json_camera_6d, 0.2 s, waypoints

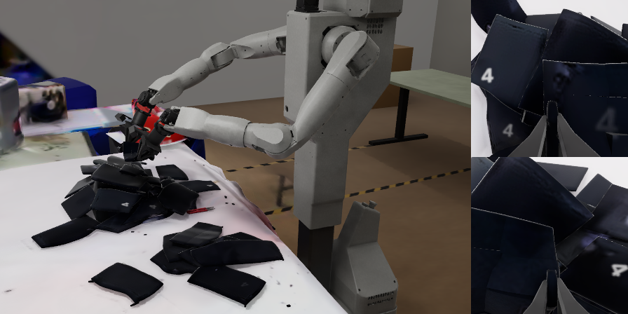R -462 -56 2180, -39 92 -11, -66 -19 73, 9. L -377 1 1991, -63 70 33, -25 -59 77, 9. Base. Camera 935, 0 -94 -34
{"right": {"position": [-0.462, -0.056, 2.180], "rotation": [-0.646, -0.353, -0.676, -0.657, -0.194, 0.729], "gripper": 0.009}, "left": {"position": [-0.377, 0.001, 1.991], "rotation": [-0.730, -0.403, -0.552, -0.255, -0.588, 0.767], "gripper": 0.009}, "base": [0.000, 0.000, 0.000]}

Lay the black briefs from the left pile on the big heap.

{"right": {"position": [-0.470, -0.059, 2.190], "rotation": [-0.653, -0.358, -0.667, -0.649, -0.189, 0.737], "gripper": 0.000}, "left": {"position": [-0.384, 0.011, 1.995], "rotation": [-0.737, -0.393, -0.550, -0.270, -0.575, 0.772], "gripper": 0.000}, "base": [0.000, 0.000, 0.000]}
